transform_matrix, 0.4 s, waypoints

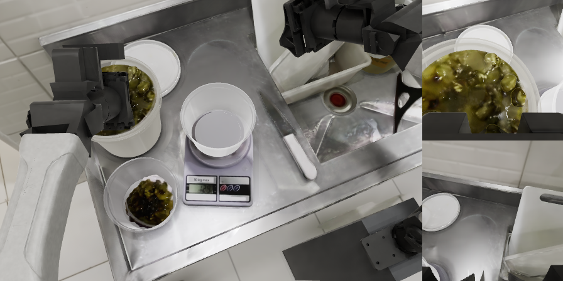R 440 -222 221, 78 21 -59, 25 -97 0, 46. L 428 145 160, 54 -32 -78, -41 -91 10, 17. Camera 84 99 764, 35 -14 -92, -38 -93 0
right matrix: 0.573 0.253 0.779 0.440 0.146 -0.968 0.206 -0.222 0.806 -0.004 -0.592 0.221; gripper: 0.046
left matrix: 0.739 -0.406 0.538 0.428 -0.263 -0.909 -0.325 0.145 0.621 0.099 -0.778 0.160; gripper: 0.017

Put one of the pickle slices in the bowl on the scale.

right gripper: 0.045
left matrix: 0.733 -0.414 0.539 0.441 -0.263 -0.904 -0.336 0.145 0.627 0.105 -0.772 0.178; gripper: 0.016
